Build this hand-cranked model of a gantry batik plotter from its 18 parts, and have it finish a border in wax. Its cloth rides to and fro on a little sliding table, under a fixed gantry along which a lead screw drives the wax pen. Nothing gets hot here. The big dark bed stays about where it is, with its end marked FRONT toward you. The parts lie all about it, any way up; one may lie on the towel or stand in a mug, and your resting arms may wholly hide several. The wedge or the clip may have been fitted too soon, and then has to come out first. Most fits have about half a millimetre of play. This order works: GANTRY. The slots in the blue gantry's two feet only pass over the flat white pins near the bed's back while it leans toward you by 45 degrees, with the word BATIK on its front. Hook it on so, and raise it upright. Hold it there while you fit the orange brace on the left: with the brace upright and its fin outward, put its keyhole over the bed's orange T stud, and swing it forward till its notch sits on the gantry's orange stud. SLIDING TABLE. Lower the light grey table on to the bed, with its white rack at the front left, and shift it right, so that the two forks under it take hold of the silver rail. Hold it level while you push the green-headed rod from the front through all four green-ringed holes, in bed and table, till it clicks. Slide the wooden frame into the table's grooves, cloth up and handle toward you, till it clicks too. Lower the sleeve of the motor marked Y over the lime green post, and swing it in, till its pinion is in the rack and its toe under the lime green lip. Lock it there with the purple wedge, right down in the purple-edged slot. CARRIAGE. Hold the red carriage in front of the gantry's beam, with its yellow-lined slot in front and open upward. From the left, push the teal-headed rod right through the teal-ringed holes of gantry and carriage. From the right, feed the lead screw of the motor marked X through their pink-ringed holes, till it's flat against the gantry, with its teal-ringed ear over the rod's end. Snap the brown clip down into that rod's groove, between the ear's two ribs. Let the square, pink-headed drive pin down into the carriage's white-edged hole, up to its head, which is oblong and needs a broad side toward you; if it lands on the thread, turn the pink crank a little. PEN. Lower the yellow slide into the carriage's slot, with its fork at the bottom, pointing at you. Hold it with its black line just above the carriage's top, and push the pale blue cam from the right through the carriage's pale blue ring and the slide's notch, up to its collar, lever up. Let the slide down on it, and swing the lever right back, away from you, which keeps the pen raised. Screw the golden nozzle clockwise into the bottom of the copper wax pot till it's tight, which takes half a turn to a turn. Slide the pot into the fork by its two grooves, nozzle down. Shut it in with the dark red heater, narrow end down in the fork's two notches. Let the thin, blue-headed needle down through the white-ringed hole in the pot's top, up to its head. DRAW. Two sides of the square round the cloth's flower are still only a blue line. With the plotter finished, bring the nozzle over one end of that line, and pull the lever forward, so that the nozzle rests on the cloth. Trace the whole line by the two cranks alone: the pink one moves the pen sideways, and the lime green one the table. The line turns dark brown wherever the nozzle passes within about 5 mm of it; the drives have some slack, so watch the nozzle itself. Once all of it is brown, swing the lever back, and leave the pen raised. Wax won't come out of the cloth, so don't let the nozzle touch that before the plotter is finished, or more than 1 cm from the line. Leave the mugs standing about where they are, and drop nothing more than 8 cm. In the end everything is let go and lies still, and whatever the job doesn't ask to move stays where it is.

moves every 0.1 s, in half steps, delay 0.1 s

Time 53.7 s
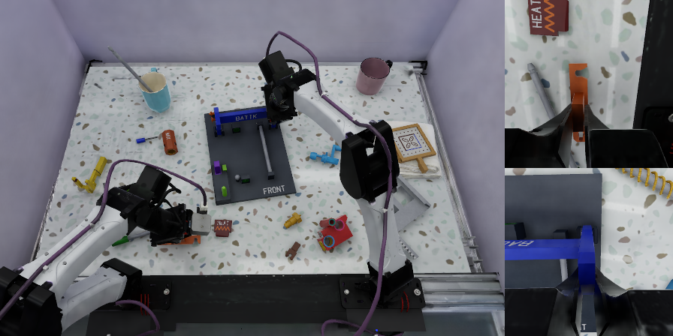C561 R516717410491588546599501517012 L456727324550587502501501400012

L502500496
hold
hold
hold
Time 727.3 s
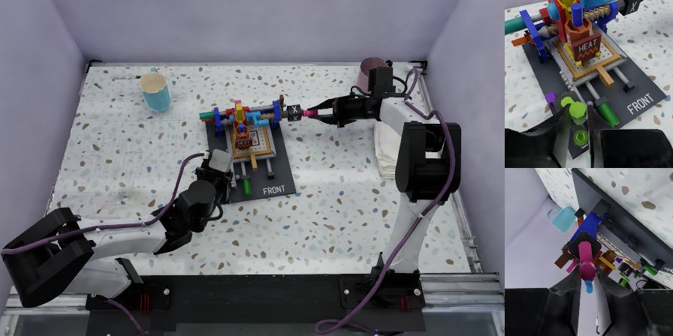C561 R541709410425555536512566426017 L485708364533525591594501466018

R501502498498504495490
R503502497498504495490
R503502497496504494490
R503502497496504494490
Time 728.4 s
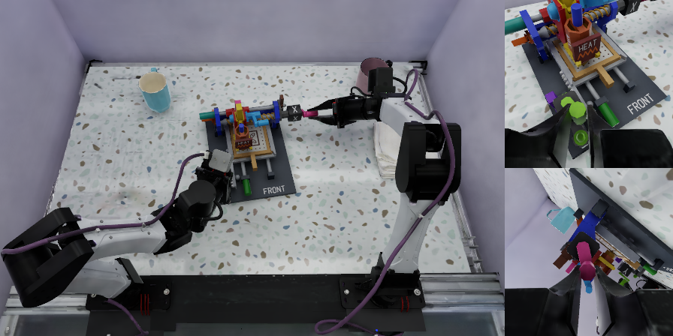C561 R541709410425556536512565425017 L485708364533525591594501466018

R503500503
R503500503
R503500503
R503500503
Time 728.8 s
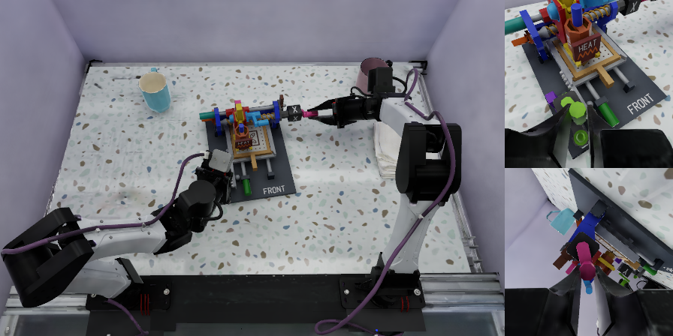C561 R541709409426557536513564425017 L485708364533525591594501466018

hold
hold
R501498503500500500517
R501498503500500500517
R501498503500500500516
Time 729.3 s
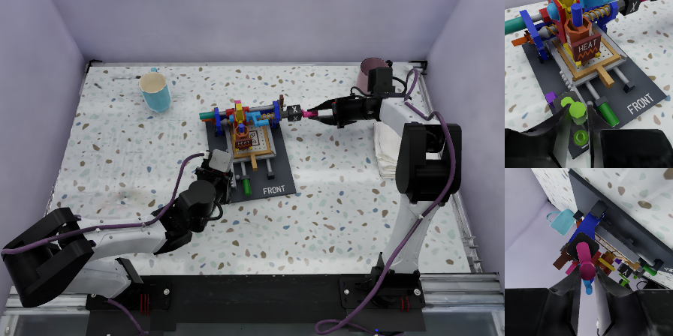C561 R541710410428558537513564424031 L485708364533525591594501466018

R498496499
R496494498
R496494498
R496494498
R495496491498496504500
R495498487498494504500
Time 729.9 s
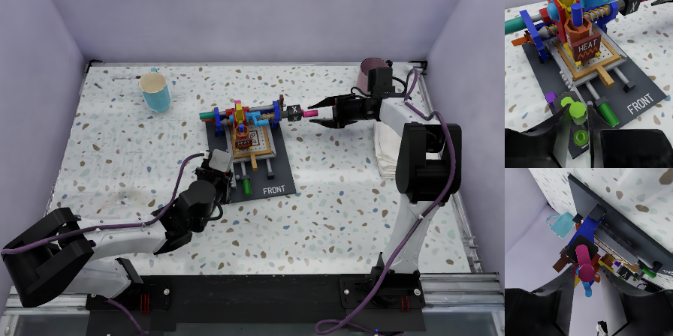C561 R541710410428559537513564424033 L485708364533525591594501466018

R521474487
R546450490501498503500
R552436490500504496500
R553426493499512487500
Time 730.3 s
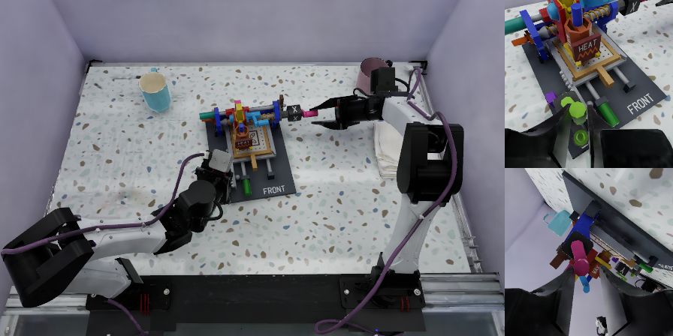C561 R546707408428559536513562423033 L485708364533525591594501466018

R506432476495514481500
R470446463490514474500
R447462455486514472500
R426464450487520470500
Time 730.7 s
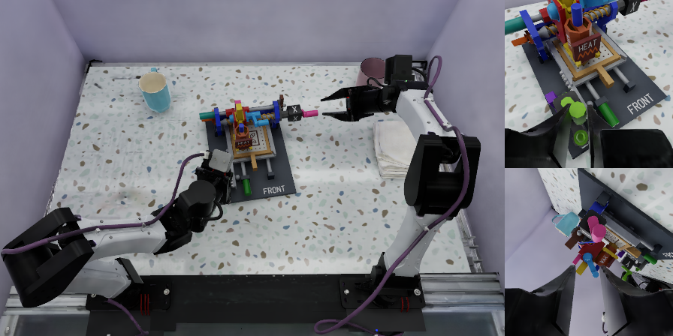C561 R543693403437566540516562423033 L485708364533525591594501466018

R422466449492528468500
R419462456502536470500
R420460463512542472500
R430478471514540482500
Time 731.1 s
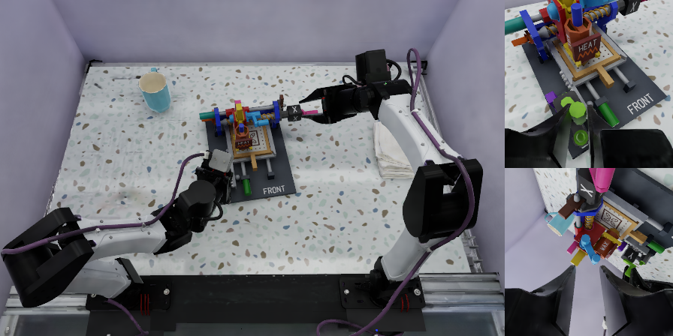C561 R529684394447572546519562424033 L485708364533525591594501466018

R444498484515536487500
R458512492512530492500
R470514504509526493500
R477520514508520497500
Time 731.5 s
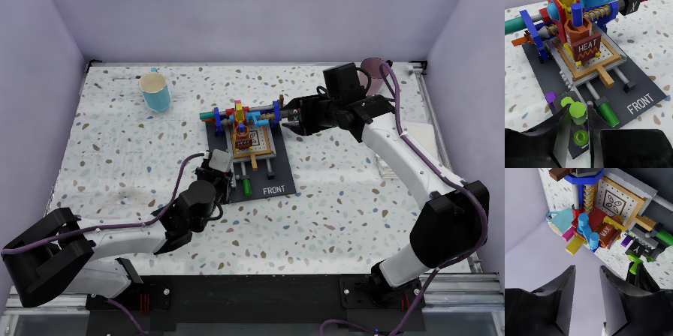C561 R519683387455572553515565425033 L485708364533525591594501466018

R480522520505516498500
R484528521503512497500
R485530520502508496500
R483534519502506496500
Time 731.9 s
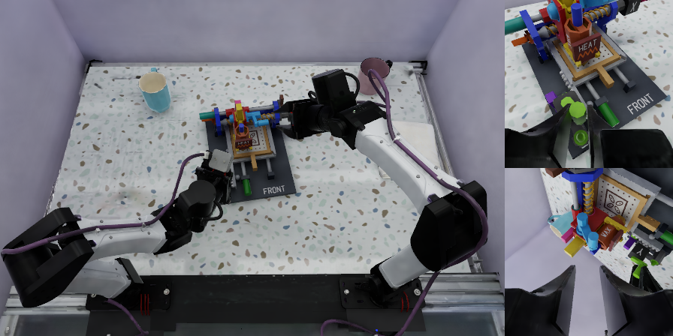C561 R517684387458571556513566426033 L485708364533525591594501466018

R484540517500506496500
R484546517497506497500
R482548516495504496500
R484546517495504496500
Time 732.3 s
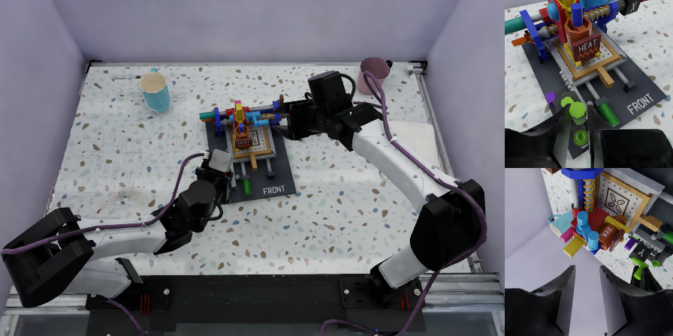C561 R515686387458571556513566426033 L485708364533525591594501466018

R487542516498504495500
R488534517498506495500
R491530516500506496500
R493530517499506497500
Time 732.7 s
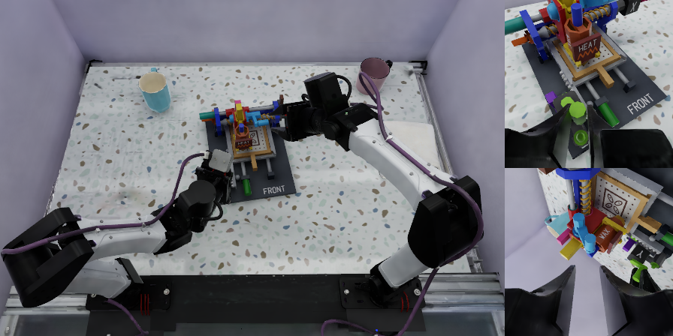C561 R514687387458572556514566426033 L485708364533525591594501466018

R495530517499506497500
R495530517499506497500
R494528513497504497500
R497520507
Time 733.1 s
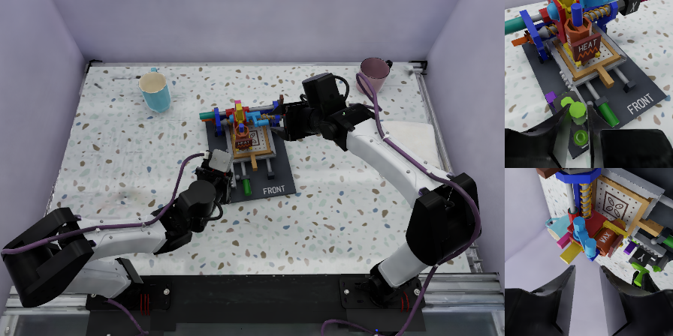C561 R513690389460573556513565425033 L485708364533525591594501466018

R498506504
hold
R500496500
hold
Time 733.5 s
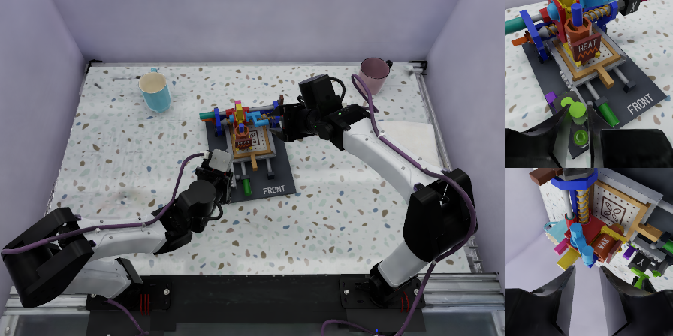C561 R513691389460573556513565425033 L485708364533525591594501466018

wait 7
R485492513506500502496
R474488526508502506500
R472486529508502506500
R469496532507502505500
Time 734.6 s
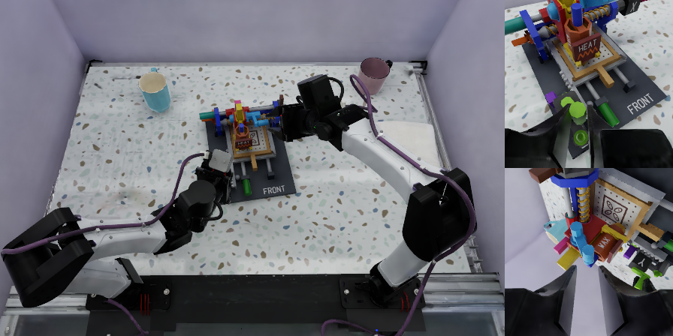C561 R511692390460572556513565425030 L485708364533525591594501466018

R473498532507502503500
R474498530507502503500
R478496525507502503500
R484494521506502502500
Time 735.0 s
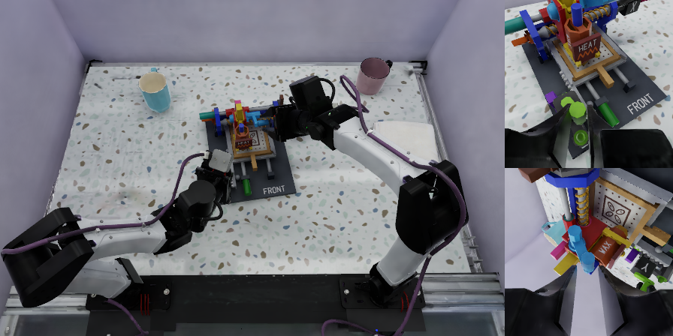C561 R508695392460573555514565425030 L485708364533525591594501466018

R490492518
R494494513504502502500
R498500510
R499506508500502500500
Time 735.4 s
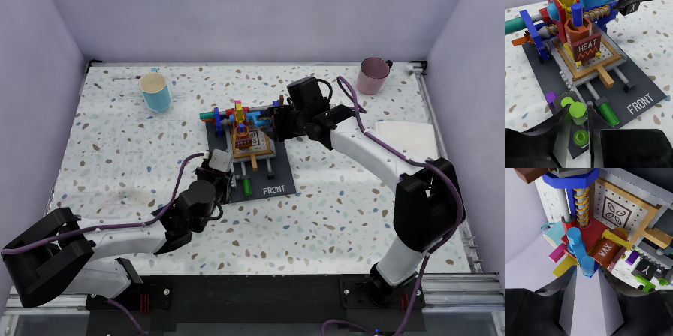C561 R508695392460573556513565425030 L485708364533525591594501466018

R499506506
R499508506
R499508506
R499508506
R499508506
R499508506
R499506506
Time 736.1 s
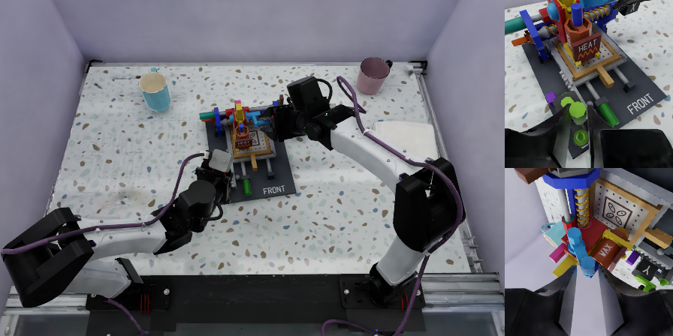C561 R508696392460573556513565425030 L485708364533525591594501466018

R500502504
R498498504
R499496502
hold
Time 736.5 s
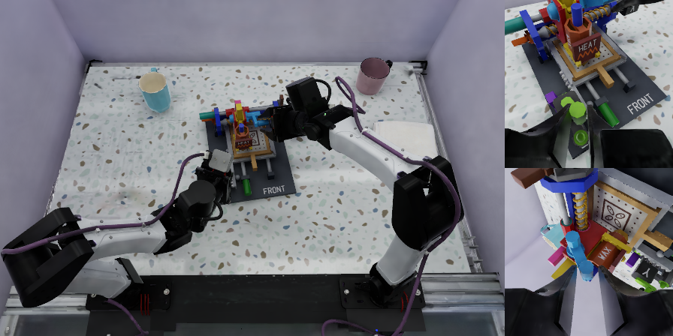C561 R508696393461573556513565425030 L485708364533525591594501466018

hold
hold
hold
R500498500500500500479
R500498500500500500479
